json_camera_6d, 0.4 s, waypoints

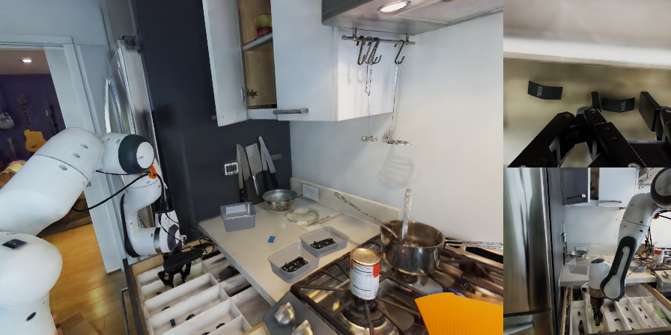R -314 505 1053, 9 97 23, -80 21 -56, 43. Camera 580, -9 -96 -25
{"arm": {"position": [-0.314, 0.505, 1.053], "rotation": [0.589, 0.138, -0.796, -0.803, 0.209, -0.558], "gripper": 0.043}}

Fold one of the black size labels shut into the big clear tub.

{"arm": {"position": [-0.314, 0.509, 1.055], "rotation": [0.591, 0.150, -0.793, -0.802, 0.213, -0.558], "gripper": 0.044}}
